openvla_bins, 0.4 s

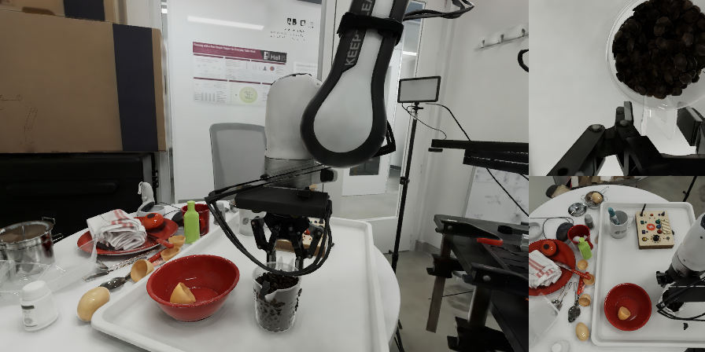R 40 176 487, -2 98 19, -94 -9 32, 41. Camera 336, 2 -98 -19

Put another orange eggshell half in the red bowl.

107 94 139 130 121 131 144
